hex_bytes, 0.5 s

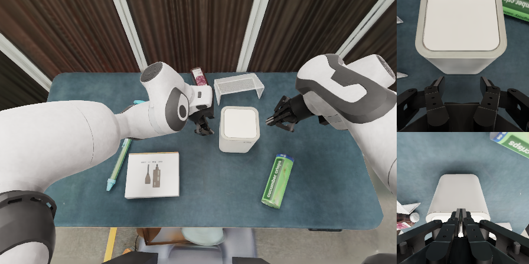R 242 664 318, -49 87 2, -6 0 -100, 2. L 34 715 333, 48 88 -3, -5 -1 -100, 54. Camera 864, -1 92 39, 100 1 0

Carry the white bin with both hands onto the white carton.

8F77C58CE800800800FFF8008008008008008005DF
